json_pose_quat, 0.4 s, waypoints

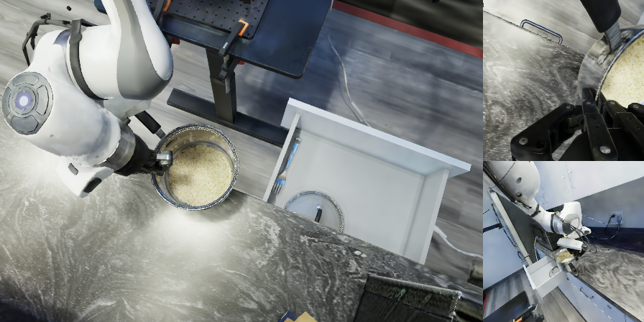R 562 81 115, -7 19 -98, -36 91 21, 7. Camera 653 296 823, -23 -8 -97, -34 94 0
{"arm": {"position": [0.562, 0.081, 0.115], "rotation": [0.016, 0.188, -0.977, -0.102], "gripper": 0.007}}

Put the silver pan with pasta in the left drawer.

{"arm": {"position": [0.479, 0.232, 0.101], "rotation": [0.018, 0.218, -0.972, -0.089], "gripper": 0.000}}
